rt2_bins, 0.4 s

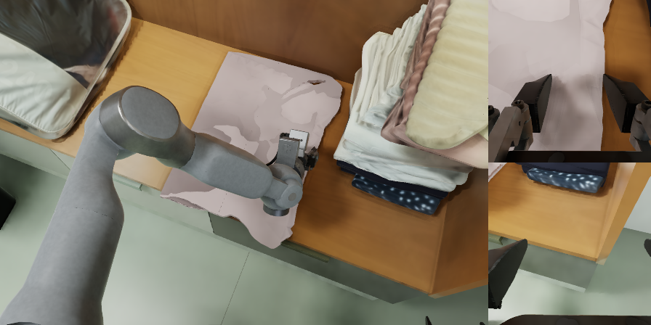R 307 -336 195, 80 20 -56, 27 -96 3, 98. L 646 42 35, 75 -7 -66, 7 -98 18, 49. Camera 117 15 989, 40 16 -90, 37 -93 0

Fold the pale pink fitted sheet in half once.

0 128 128 128 128 128 128 0 128 128 128 128 128 128 127
